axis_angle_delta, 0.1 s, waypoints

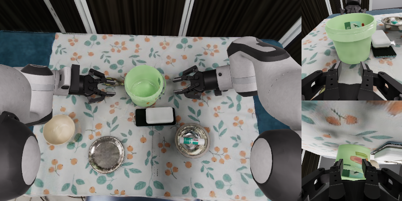R 619 -111 67, -3 90 -43, -99 -9 -12, 38. L 594 153 72, 14 -89 -44, -99 -10 -12, 38. Camera 257 -8 834, 36 0 -93, 4 -100 1

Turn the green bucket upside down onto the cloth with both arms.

right position: 0.0 0.0 0.3; rotation: -0.34 0.77 0.54 0.5; gripper: 3.8
left position: 0.0 -0.1 -0.2; rotation: 0.25 -0.01 -0.97 0.5; gripper: 3.8
